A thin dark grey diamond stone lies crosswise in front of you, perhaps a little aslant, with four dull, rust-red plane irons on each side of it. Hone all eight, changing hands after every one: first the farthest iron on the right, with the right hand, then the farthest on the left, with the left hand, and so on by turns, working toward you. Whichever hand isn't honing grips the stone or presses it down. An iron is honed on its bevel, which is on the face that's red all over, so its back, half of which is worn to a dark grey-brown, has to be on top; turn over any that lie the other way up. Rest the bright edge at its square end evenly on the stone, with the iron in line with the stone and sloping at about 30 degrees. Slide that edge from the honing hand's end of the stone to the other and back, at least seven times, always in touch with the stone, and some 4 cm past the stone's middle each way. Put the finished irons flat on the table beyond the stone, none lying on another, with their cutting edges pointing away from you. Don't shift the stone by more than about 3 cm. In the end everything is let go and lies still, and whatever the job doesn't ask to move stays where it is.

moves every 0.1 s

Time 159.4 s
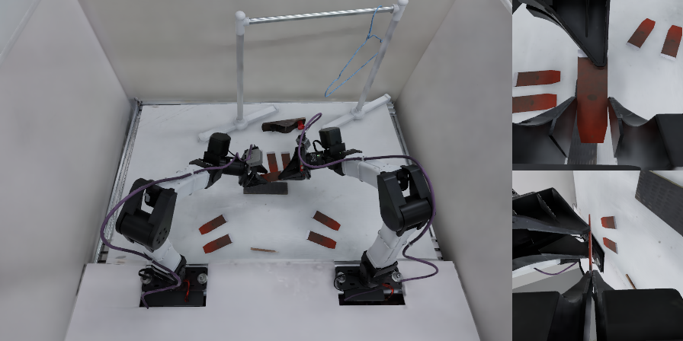C560 R512707369407537503537593502002 L504707371595530502501502400033

R499497506
R500497505 L501500498
R500497504 L501500497
R500497504506501503498 L501500497494500498531
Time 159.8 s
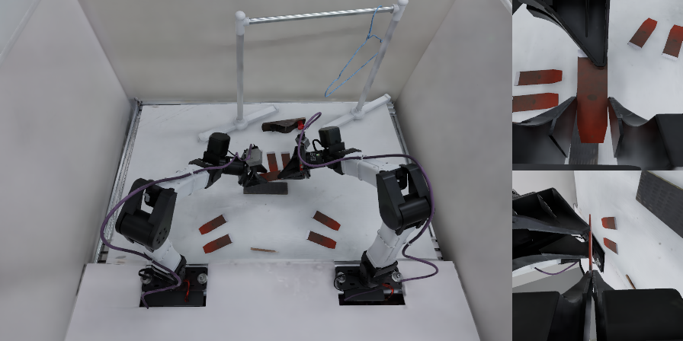C560 R512707369407536503536593503002 L504707372595530502502502400033

R500498503512500505498 L500500498488500495531
R501499503518500508498 L500500498481499492529
R502503497521498509498 L498502500475498490500
R503504493523497510498 L496505501472497490500
